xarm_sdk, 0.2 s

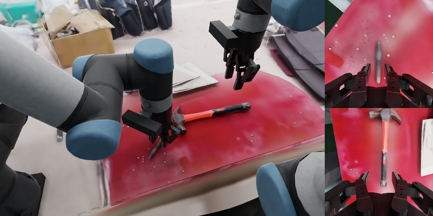R 298 -196 162, 0 0 -100, 96 28 0, 45. L 176 17 33, 0 0 -100, 47 88 0, 28. Camera -174 -13 534, 69 3 -72, 3 -100 -2
right.set_servo_cartesian([298.4, -195.6, 162.3, -179.8, -0.2, 106.1])
right.set_gripper_position(452)
left.set_servo_cartesian([176.3, 17.1, 32.9, 179.9, -0.1, 151.7])
left.set_gripper_position(278)

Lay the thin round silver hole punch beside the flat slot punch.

right.set_gripper_position(453)
left.set_servo_cartesian([176.3, 19.3, 22.9, 179.8, -0.2, 151.8])
left.set_gripper_position(277)
